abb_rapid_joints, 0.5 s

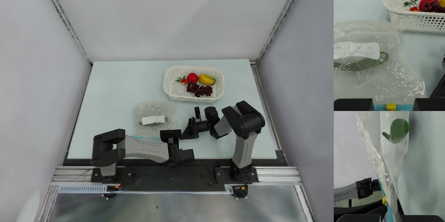R joints 23 111 26 50 -70 59, 174 -45 57, -11 98 -19, 0 -19 -98, 1. L joints -84 102 59 -42 -60 -83, 159 15 60, 87 6 -50, 5 -100 -2, 12. Camera -177 1 955, 50 3 -87, 0 -100 -3
T_ROB_R: MoveAbsJ [23.1,110.5,26.0,50.3,-70.4,58.7], vmax, fine, tool0;
T_ROB_R: g_MoveTo 0.9;
T_ROB_L: MoveAbsJ [-83.6,102.2,59.0,-42.1,-59.9,-83.1], vmax, fine, tool0;
T_ROB_L: g_MoveTo 11.5;

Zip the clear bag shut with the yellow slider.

T_ROB_R: MoveAbsJ [23.1,110.5,26.0,50.0,-71.1,58.8], vmax, fine, tool0;
T_ROB_R: g_MoveTo 0.0;
T_ROB_L: MoveAbsJ [-84.0,102.2,59.8,-42.2,-59.5,-82.7], vmax, fine, tool0;
T_ROB_L: g_MoveTo 2.9;
